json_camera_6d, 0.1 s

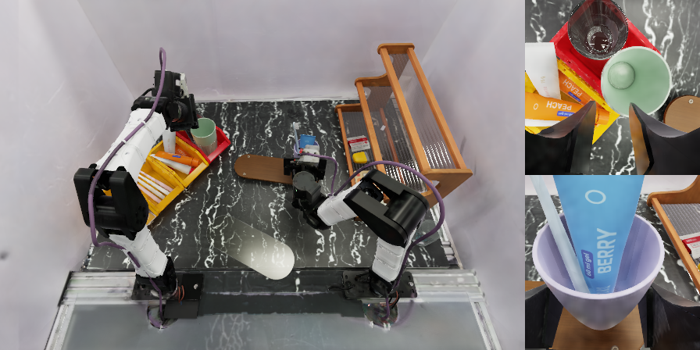R 139 -58 886, 14 -83 53, 99 8 -13, 71. L -234 -164 870, 1 -19 98, 99 -14 -4, 30. Camera 849, -2 -51 -86
{"right": {"position": [0.139, -0.058, 0.886], "rotation": [-0.066, -0.544, -0.836, 0.988, 0.083, -0.133], "gripper": 0.071}, "left": {"position": [-0.234, -0.164, 0.870], "rotation": [-0.143, -0.972, -0.189, 0.990, -0.138, -0.038], "gripper": 0.030}}

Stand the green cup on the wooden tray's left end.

{"right": {"position": [0.152, -0.050, 0.892], "rotation": [-0.056, -0.546, -0.836, 0.968, 0.175, -0.179], "gripper": 0.030}, "left": {"position": [-0.239, -0.164, 0.867], "rotation": [-0.162, -0.970, -0.179, 0.987, -0.157, -0.039], "gripper": 0.031}}
